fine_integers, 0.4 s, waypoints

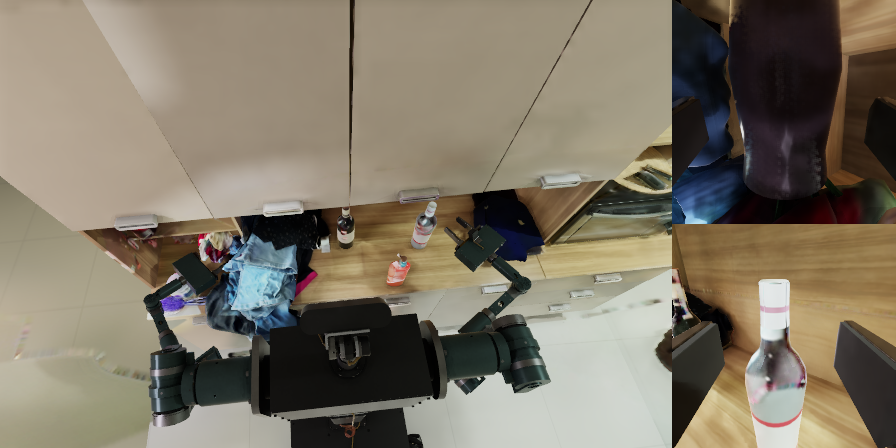R 465 -429 268, 82 57 -1, 57 -82 1, 56. L 526 444 80, 63 -74 -25, 76 65 0, 79. Camera -135 19 1393, 50 -3 -86, -10 -99 -2
46483,-42908,26827,-18845,-5919,-18744,5561,52644,44357,7970,7871,16977,-6042,7934

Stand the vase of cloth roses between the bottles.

46588,-43064,26428,-18833,-5926,-18733,5566,53014,44181,7846,8273,16845,-6366,8000
